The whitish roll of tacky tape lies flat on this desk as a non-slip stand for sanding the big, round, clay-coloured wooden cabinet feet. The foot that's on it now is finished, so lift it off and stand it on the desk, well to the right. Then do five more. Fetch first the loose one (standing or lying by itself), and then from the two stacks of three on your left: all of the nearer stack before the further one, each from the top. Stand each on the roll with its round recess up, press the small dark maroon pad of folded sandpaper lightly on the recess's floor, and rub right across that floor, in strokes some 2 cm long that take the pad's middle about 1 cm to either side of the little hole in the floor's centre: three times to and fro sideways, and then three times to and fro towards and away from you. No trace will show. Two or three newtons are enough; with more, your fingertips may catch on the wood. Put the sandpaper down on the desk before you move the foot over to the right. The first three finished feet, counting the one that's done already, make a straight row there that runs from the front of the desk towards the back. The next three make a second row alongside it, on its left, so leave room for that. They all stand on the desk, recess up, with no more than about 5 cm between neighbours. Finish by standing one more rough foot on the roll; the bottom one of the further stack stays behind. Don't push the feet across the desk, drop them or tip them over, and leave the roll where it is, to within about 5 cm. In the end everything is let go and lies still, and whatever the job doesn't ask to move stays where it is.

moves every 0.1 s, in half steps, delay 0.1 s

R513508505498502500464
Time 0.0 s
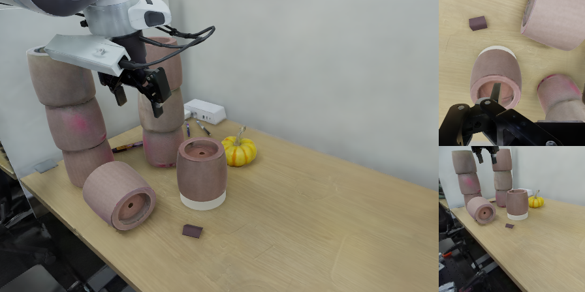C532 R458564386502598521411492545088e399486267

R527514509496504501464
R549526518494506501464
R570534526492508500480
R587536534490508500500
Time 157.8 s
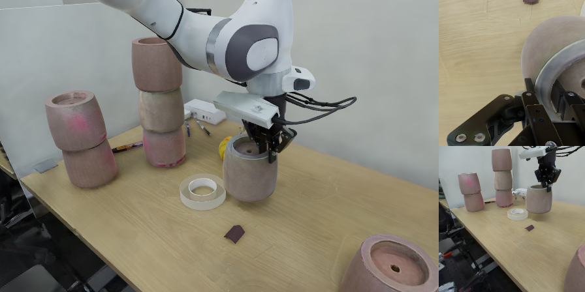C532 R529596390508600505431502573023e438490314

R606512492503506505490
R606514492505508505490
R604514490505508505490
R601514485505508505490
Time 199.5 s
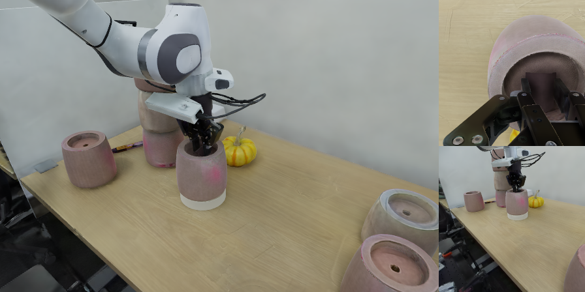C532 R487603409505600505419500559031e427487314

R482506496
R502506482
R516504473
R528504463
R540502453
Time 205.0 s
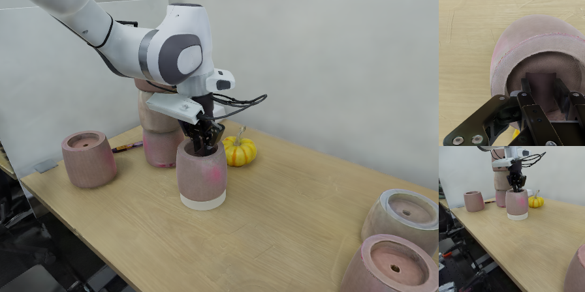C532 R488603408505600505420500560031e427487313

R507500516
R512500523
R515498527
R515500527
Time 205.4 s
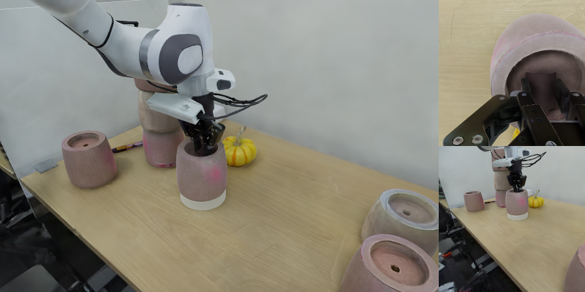C532 R488603409505600506420500561031e427487314

R507500518
R498500508
R487498493
R478496479
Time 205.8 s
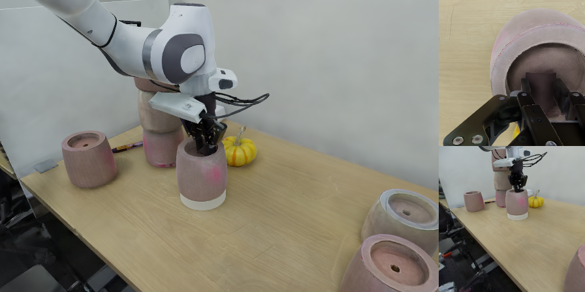C532 R489603410505600506420500561031e428487315

R468496465
R459496451
R454496446
R452496444
R462496458
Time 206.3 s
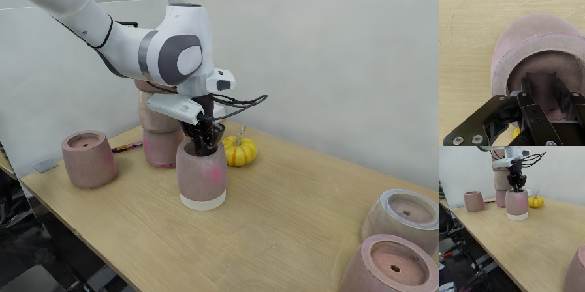C532 R488603408505600506420500561031e427487313

R473494474
R491494496
R503494515
R513494527
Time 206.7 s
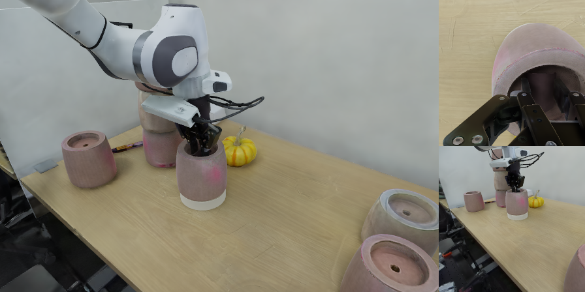C532 R486603405505600506420500560031e426486311

R522494541
R526496544
R522498541
R511500525
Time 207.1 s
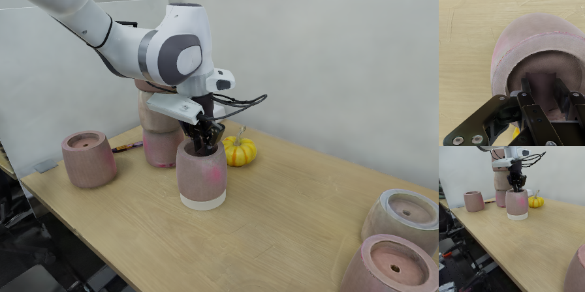C532 R489603409505600506420500561031e427487313

R500500508
R487496491
R478496479
R468494465
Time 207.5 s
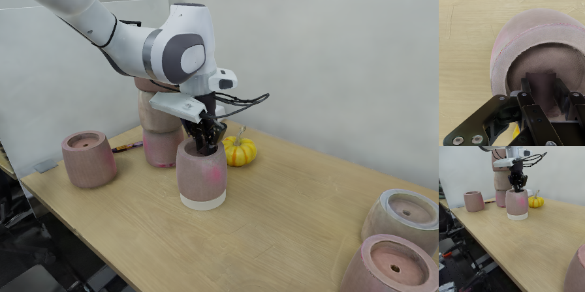C532 R489603410505600506420500561031e428487315

R457494451
R454494446
R452494444
R463494460
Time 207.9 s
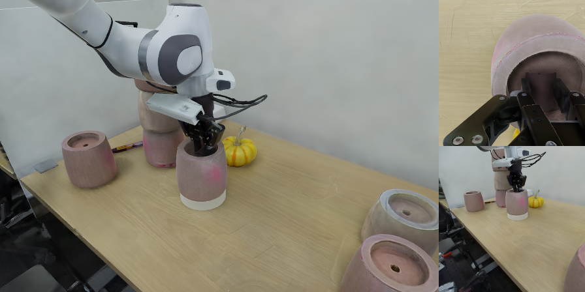C532 R488603407505600506420500561031e427486313

R474494476
R490494498
R503496517
R514500531
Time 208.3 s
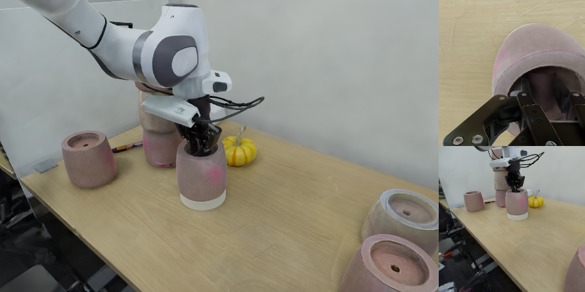C532 R486603405505600505420500560031e426486311

R524502544
R525506548
R524508544
R513506527
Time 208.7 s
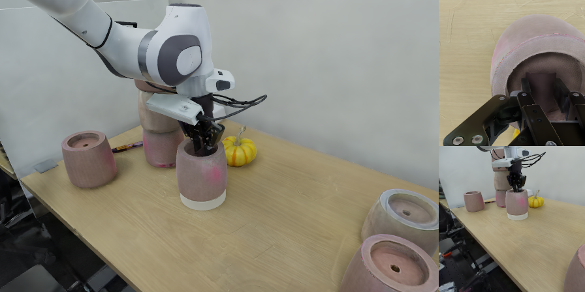C532 R488603409505600506420500561031e427487313

R504504513
R489502494
R480500480
R470500466
R459498451
R456498446
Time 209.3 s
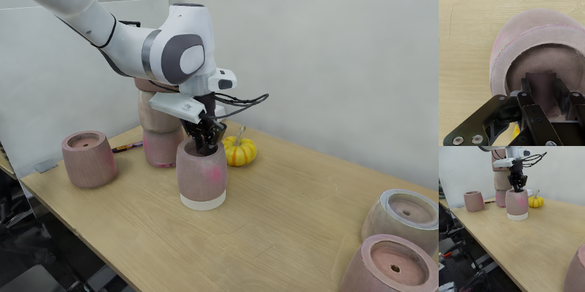C532 R489603410505600506420500561031e428487314

R452498442
R462498456
R471498472
R487498493
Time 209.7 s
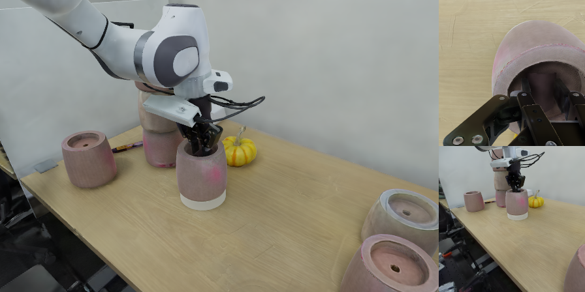C532 R487603406505600506420500561031e426486311

R496496507
R500496512
R506496520
R509496526
R513496529
R513498529
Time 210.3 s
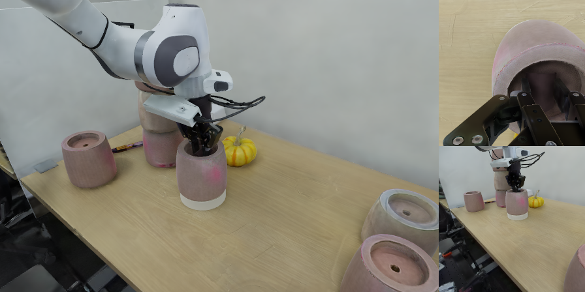C532 R487603406505600506420500561031e426486311

R511498527
R511496527
R513496525
R512496523
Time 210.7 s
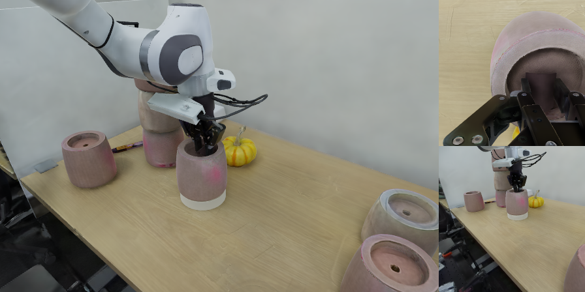C532 R489603409505600506420500561031e428487314

R507498518
R505496515
R505494515
R505494515
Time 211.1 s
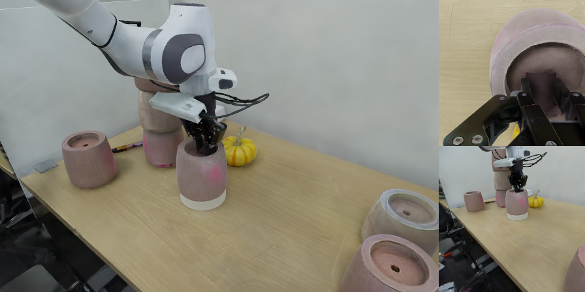C532 R489603410505600506420500561031e428487315

R500500500
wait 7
R497496495
R493494493
R492486488
R489478485
R489460485
R489442485
R500430467
R510420451498500502490
R522432431
R531446416498496502490
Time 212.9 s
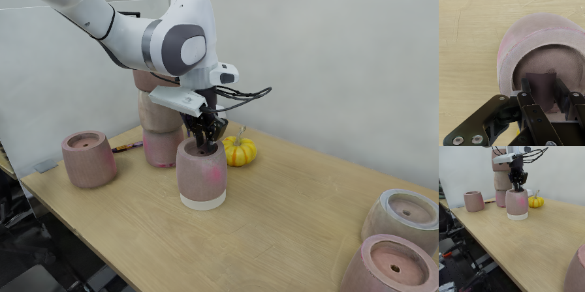C532 R491598407504600504421501562031e427486312

R532466409497494504490
R527484403497494504490
R523494405499494504490
R519496406499494504490
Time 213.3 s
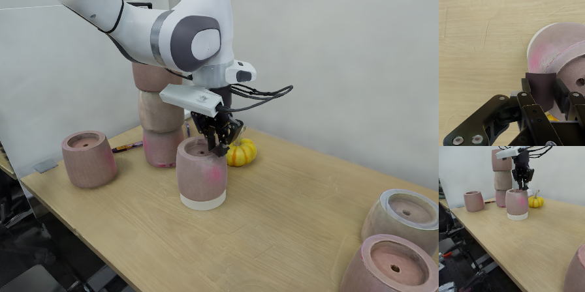C532 R498595397504600502422502562031e426485308

R518500410499494504490
R517504414501494504490
R516516420501494504490
R515528425501494504490
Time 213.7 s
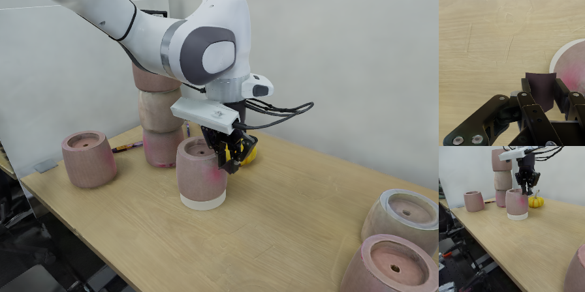C532 R504599383501600499421502562031e427485305

R510542441502494502490
R507554453504494503490
R502568470502494502490
R502580482
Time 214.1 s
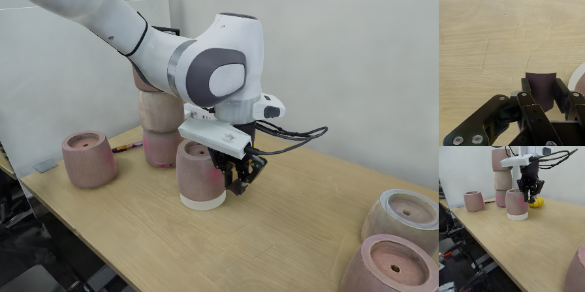C532 R507606373500600497421502561031e428485305

R499586494501496504490
R500590502
R499588506501496504490
R498582508503496505490
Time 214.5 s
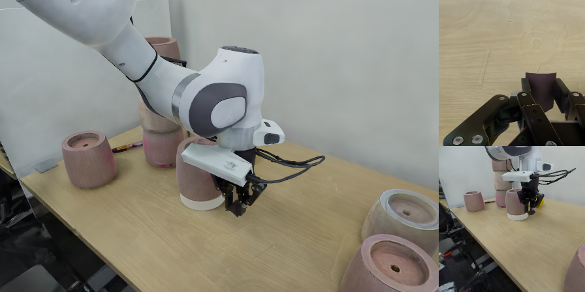C532 R508619370499600495420502561031e433487310

R496558509505496505490
R496546511505498503490
R495534513505498503490
R497528514505498503490
